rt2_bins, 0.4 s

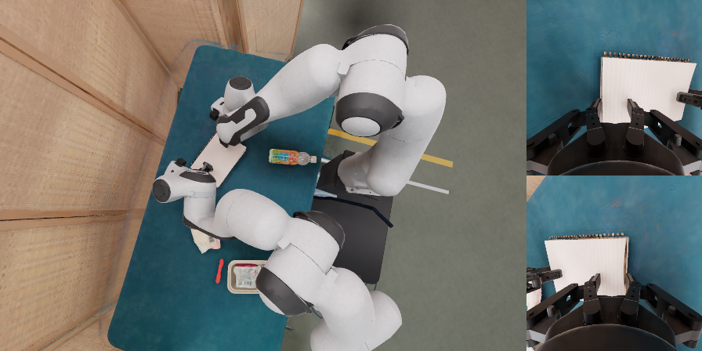R 557 -211 51, 12 34 -93, -29 -89 -36, 46. L 604 -42 43, -8 -31 -95, -28 -90 32, 46. Camera 338 14 1021, 4 -13 -99, -95 -31 0

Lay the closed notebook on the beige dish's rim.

0 128 128 129 129 127 128 118 128 128 130 128 128 128 118
